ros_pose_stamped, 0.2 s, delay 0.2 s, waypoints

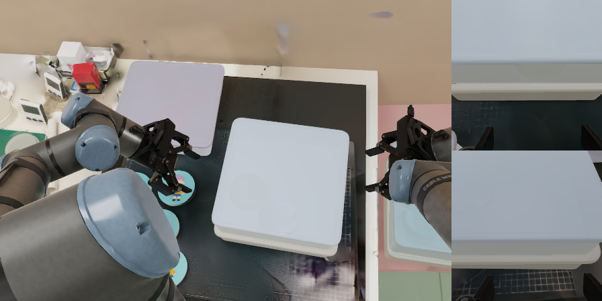R 457 -225 122, 9 67 -73, 99 -13 0, 87. L 454 168 98, -9 -67 -73, -99 14 -1, 87. Camera 13 -7 987, 49 10 -86, 6 -99 -8
right_pose: {position: {x: 0.4574, y: -0.2247, z: 0.1224}, orientation: {x: -0.700, y: -0.614, z: -0.276, w: 0.239}}
right_gripper: {position: 0.0871}
left_pose: {position: {x: 0.4538, y: 0.1677, z: 0.0981}, orientation: {x: 0.611, y: -0.703, z: 0.243, w: 0.273}}
left_gripper: {position: 0.0872}

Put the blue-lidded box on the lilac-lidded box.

right_pose: {position: {x: 0.4263, y: -0.2001, z: 0.0898}, orientation: {x: -0.699, y: -0.612, z: -0.278, w: 0.243}}
right_gripper: {position: 0.0869}
left_pose: {position: {x: 0.4489, y: 0.1237, z: 0.0902}, orientation: {x: 0.607, y: -0.703, z: 0.246, w: 0.277}}
left_gripper: {position: 0.0871}
